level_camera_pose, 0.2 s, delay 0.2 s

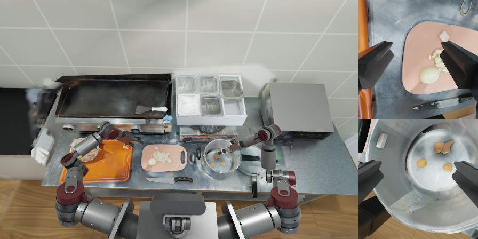R 306 1180 519, -37 92 13, 90 31 31, 80. L -292 1279 627, 37 92 13, 91 -38 13, 59. Camera 1399, 1 83 55, 100 -1 0
R576795380463592513590531531080 L427820407537592513591462513059

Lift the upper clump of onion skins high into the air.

R576795379463592513590532531081 L400831409510595528598495482060
